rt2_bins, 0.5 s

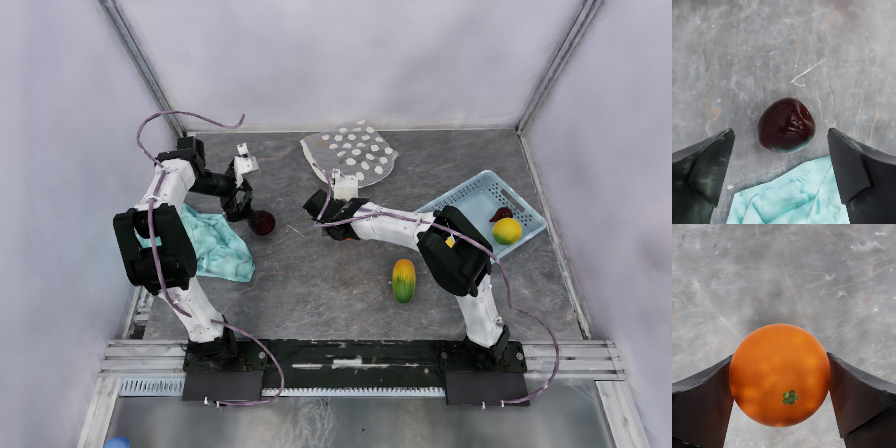R 342 10 64, 67 -10 -74, -7 -100 7, 74. L 374 264 141, 23 -73 -65, -95 -31 1, 88. Camera -165 16 950, 50 2 -87, 0 -100 -3

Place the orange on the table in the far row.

0 132 127 114 128 128 127 63 128 128 128 128 128 128 1
